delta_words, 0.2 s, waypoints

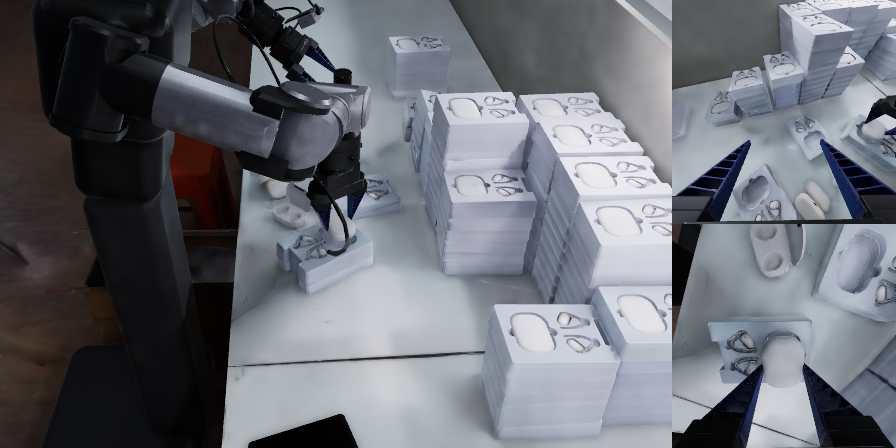R 2 836 1060, -5 99 9, 82 -1 57, 56. L -18 666 1370, 81 57 -17, -21 1 -98, 103. Camera 935, 0 62 78, 100 0 0

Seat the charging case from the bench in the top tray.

R right 1 down 5 tipaway 0 close 41
